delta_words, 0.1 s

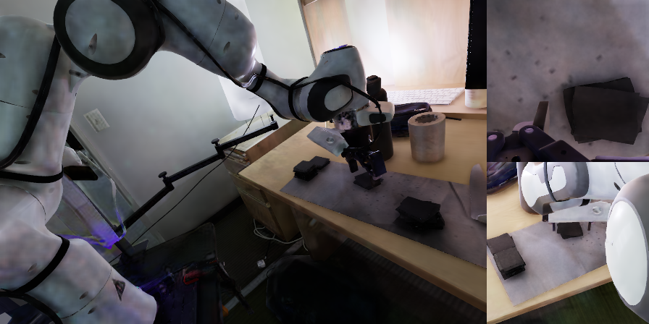R 177 438 557, -2 100 -3, -20 3 98, 88. Camera 457, -18 42 89, 92 38 0

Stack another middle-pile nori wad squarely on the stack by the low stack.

R right 5 down 4 away 5 tipaway 2 cw 1 tipright 1 open 1
